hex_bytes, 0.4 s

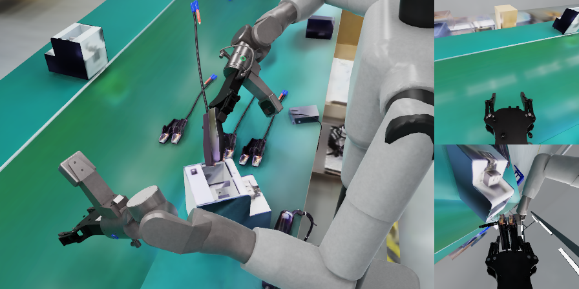R -6 545 726, -35 26 -90, 55 -72 -42, 51. L -288 683 557, -69 57 44, 54 0 84, 70. Camera 797, 0 64 76, 100 0 0

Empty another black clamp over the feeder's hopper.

81B7B77F95F07FD4D9DE9800800800800800800000
